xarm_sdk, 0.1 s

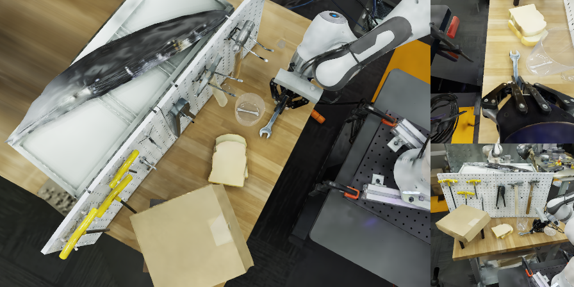R 442 -2 28, 3 61 -79, 100 -1 3, 14. Camera 461 383 1410, 7 -14 -99, -88 -48 0
arm.set_servo_cartesian([441.8, -1.9, 27.9, 178.1, -37.5, 90.6])
arm.set_gripper_position(132)

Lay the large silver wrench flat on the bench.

arm.set_servo_cartesian([435.5, 7.7, 18.9, 180.0, -39.3, 89.8])
arm.set_gripper_position(3)
